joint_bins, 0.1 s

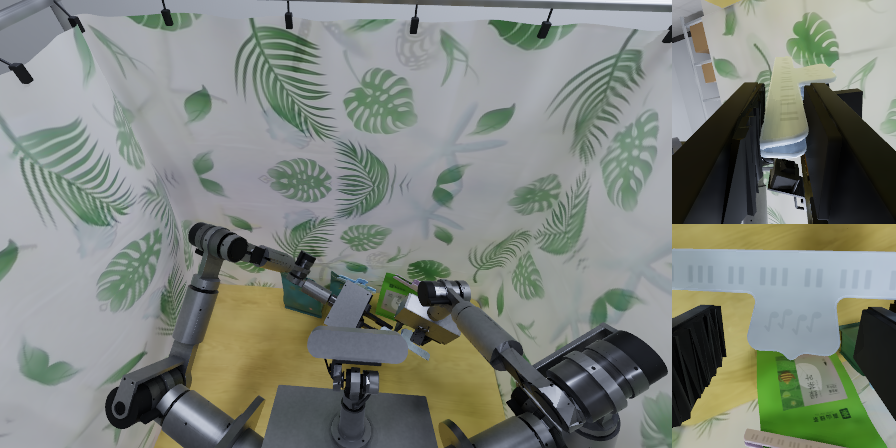R joints 104 105 89 107 -147 -50 31, 256 -167 252, 9 16 -98, 35 92 18, 68. L joints -69 81 75 -96 100 67 -24, 254 -95 253, -37 -90 -22, 90 -41 16, 18. Camera -109 22 1135, 65 4 -76, 7 -100 1

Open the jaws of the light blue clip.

127 130 127 125 127 124 133 239 128 128 128 128 128 128 131 45
